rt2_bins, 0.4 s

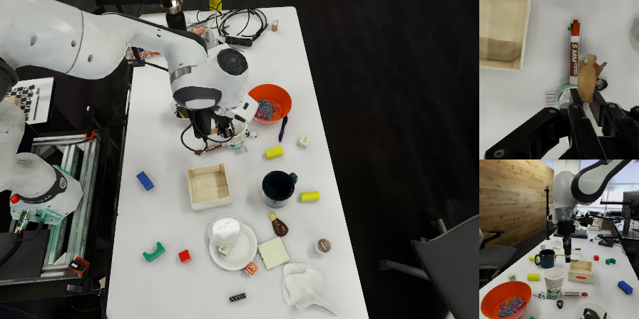R 539 135 170, -14 13 -98, -27 95 16, 16. Camera 565 -399 999, 3 45 -89, 100 -8 -1

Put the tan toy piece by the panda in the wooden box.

0 116 85 113 142 131 98 254
